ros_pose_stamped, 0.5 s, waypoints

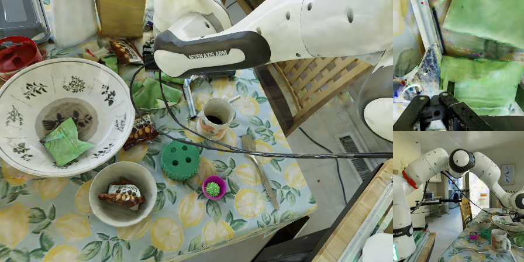R 756 17 20, 10 -10 -99, 68 73 -1, 67. Camera 379 432 720, 22 -43 -88, -69 -70 17
pose: {position: {x: 0.7557, y: 0.0175, z: 0.0202}, orientation: {x: 0.366, y: 0.928, z: -0.029, w: 0.067}}
gripper: {position: 0.0665}

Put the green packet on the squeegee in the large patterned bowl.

pose: {position: {x: 0.7609, y: 0.0186, z: 0.0163}, orientation: {x: 0.364, y: 0.929, z: -0.027, w: 0.063}}
gripper: {position: 0.0266}
